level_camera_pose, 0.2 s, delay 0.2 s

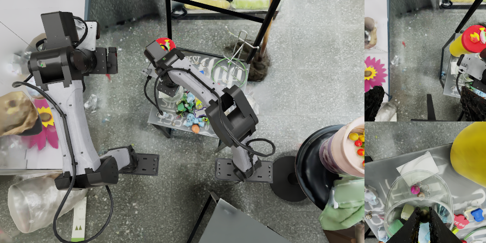R -68 908 324, -6 100 8, 45 -4 89, 13. L -258 664 319, 1 89 46, 100 1 -3, 94. Camera 982, -3 98 21, 100 3 0
R483727331494600508545496589013 L435666330501589546600501497094

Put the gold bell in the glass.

R484730330495600505545498589009 L436666330
